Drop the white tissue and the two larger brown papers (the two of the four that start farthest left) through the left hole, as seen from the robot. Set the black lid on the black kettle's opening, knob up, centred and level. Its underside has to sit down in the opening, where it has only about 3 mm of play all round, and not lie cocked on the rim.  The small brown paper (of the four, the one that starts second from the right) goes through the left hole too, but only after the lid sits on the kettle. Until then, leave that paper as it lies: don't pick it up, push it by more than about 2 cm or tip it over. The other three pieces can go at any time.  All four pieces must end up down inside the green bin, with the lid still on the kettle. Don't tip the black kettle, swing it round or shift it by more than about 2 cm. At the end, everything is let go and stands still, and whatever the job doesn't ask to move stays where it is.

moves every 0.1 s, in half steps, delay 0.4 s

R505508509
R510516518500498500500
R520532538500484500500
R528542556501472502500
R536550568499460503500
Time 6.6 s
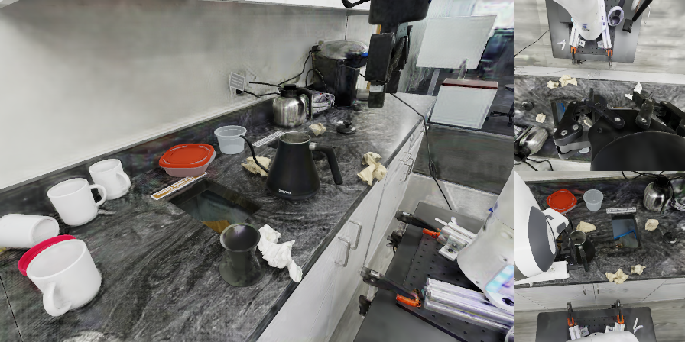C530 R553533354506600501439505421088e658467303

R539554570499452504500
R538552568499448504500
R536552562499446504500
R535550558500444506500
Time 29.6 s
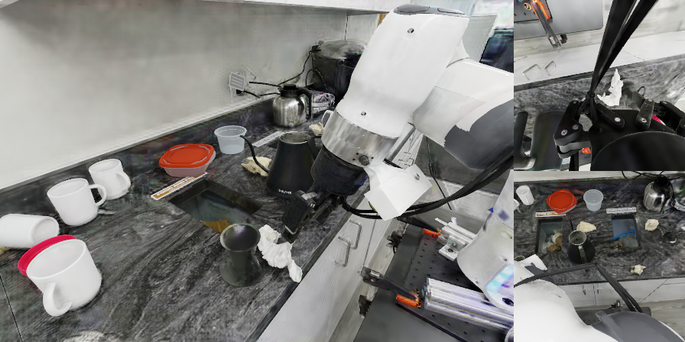C530 R517583332468594508427481434087e628452332

hold
R494508502
R492518502
R486536502
R482556503
R480576502
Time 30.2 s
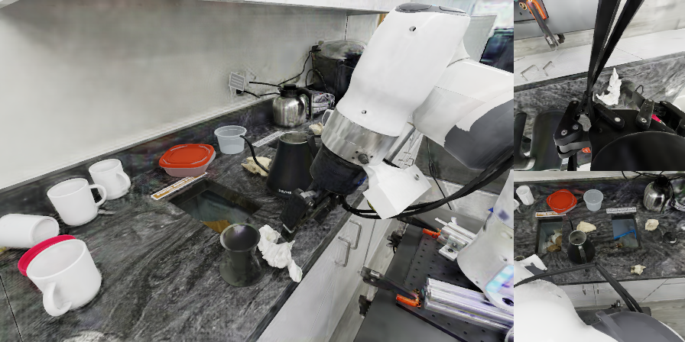C530 R517583331467594508427480435087e627452332

R477586501496500493500
R478574496496500493500
R474566496496500493500
R471556494494500495500
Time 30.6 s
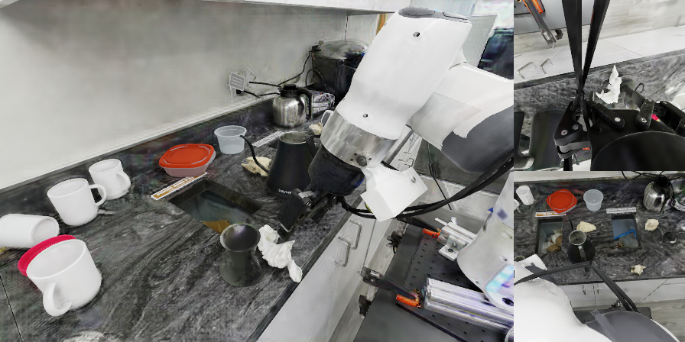C530 R515584333464593510428479434087e625452331

R473550494494500495500
R477546495494500495500
R479542492494500495500
R479538492493500498500
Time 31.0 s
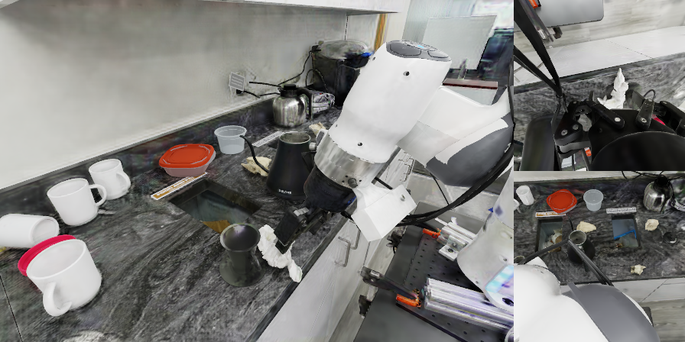C530 R514592334466593510427481434087e614453331

R480538490493500498500
R481540491492500496500
R482536491494498495500
R484530490494498495500
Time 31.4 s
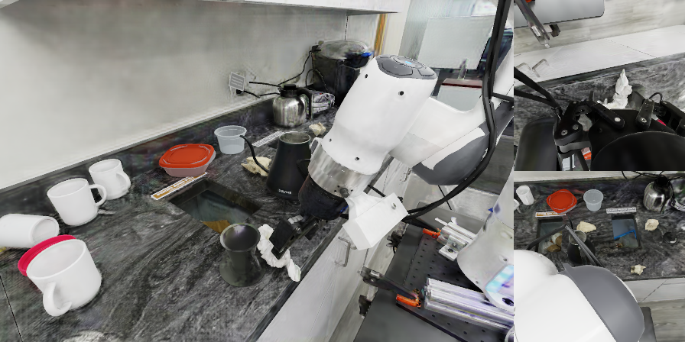C530 R513596334466593511427481434087e607453333

R487526492494500495500
R489522493495500497500
R491522492495500497500
R492522494495500497500
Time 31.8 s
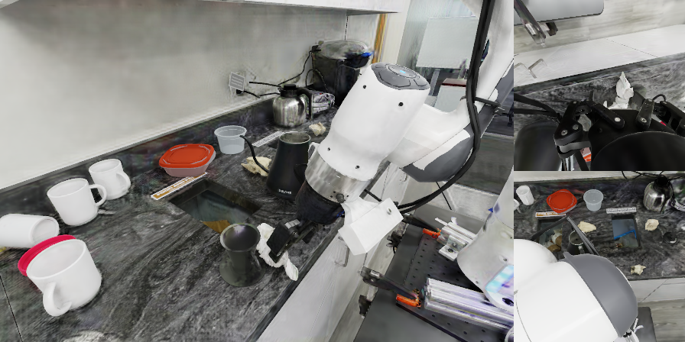C530 R511598334466593511427481434087e603454335

R492520496494500495500
R493516498
R495510497
hold
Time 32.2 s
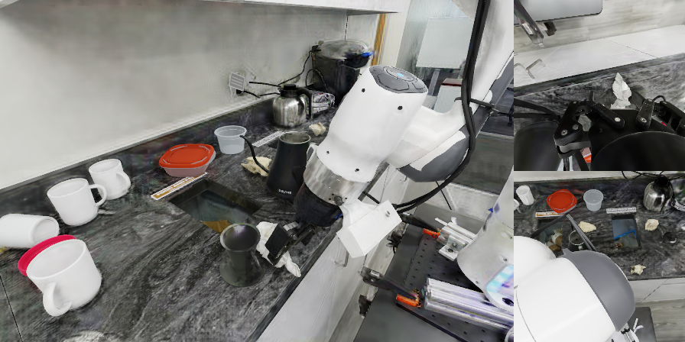C530 R511599334466593510427480434087e601455336

hold
R503494501
R504494501
R506494500
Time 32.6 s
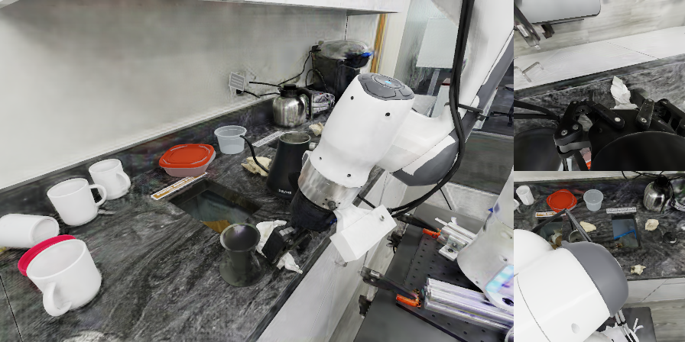C530 R510602333467594508426480435087e598456338

R506494500
R506494500
R508494500
R508496498
